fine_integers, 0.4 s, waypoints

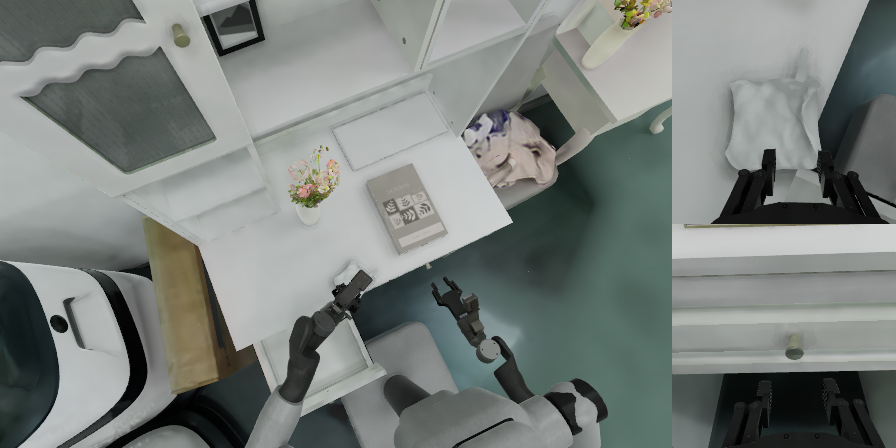R 328 -248 -70, 94 0 -34, 0 -100 0, 41. L 419 54 93, 23 -53 -82, -93 -38 -1, 33. Camera 354 155 1200, 24 -12 -96, -42 -91 1
32781,-24775,-6991,-25697,-17,-18021,4072,41908,5404,9256,22551,-15255,7214,3309

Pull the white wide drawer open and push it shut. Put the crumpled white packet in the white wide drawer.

32788,-24779,-6992,-25692,-16,-18025,3934,42314,2643,8583,22377,-15909,6503,3228
